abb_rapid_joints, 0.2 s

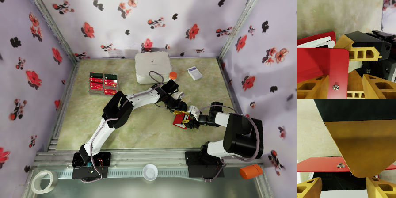R joints -16 83 23 -18 -57 -76, 226 -226 38, 35 77 -53, 91 -42 -1, 50. L joints -53 137 108 -27 46 -43, 248 -211 70, -33 -74 -59, -22 -54 81, 38. Camera -113 -2 851, 50 -1 -86, -1 -100 0
T_ROB_R: MoveAbsJ [-16.3,82.6,22.5,-18.0,-57.2,-75.6], vmax, fine, tool0;
T_ROB_R: g_MoveTo 50.4;
T_ROB_L: MoveAbsJ [-53.3,137.1,107.5,-27.4,45.9,-43.0], vmax, fine, tool0;
T_ROB_L: g_MoveTo 38.1;

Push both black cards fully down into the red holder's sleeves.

T_ROB_R: MoveAbsJ [-16.7,83.3,21.9,-17.8,-55.6,-76.5], vmax, fine, tool0;
T_ROB_R: g_MoveTo 49.7;
T_ROB_L: g_MoveTo 38.5;
